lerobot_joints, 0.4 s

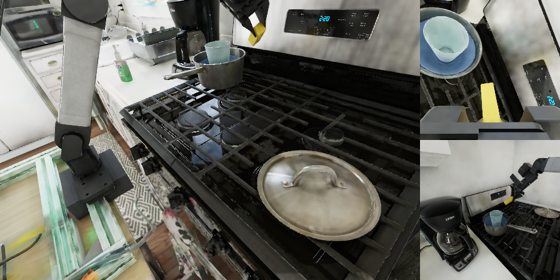R joints -14 120 127 -61 -25 -79, 517 -94 232, 61 29 -74, 78 -37 50, 26. Camera 54 -497 352, 43 66 -62, 78 -62 -12
{"j1.pos": -13.9, "j2.pos": 120.4, "j3.pos": 126.8, "j4.pos": -61.4, "j5.pos": -25.2, "j6.pos": -79.0, "grip.pos": 35}

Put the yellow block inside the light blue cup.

{"j1.pos": 4.2, "j2.pos": 118.1, "j3.pos": 132.8, "j4.pos": -69.8, "j5.pos": -5.8, "j6.pos": -94.5, "grip.pos": 0}
